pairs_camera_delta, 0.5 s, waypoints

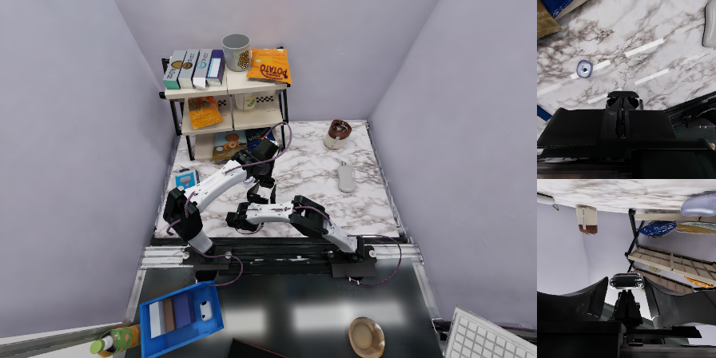R -10 34 927, 33 -62 71, -94 -19 26, 69. L -4 -11 906, 26 0 96, 94 21 -26, 0. Camera 964, 0 -49 -87

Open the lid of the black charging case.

R: position x=+6 y=+6 z=-2 rotation rx=-0.4 ry=-0.3 rz=+0.5 grip=-41 | L: position x=-13 y=-13 z=-39 rotation rx=-2.3 ry=+0.1 rz=+5.1 grip=+47
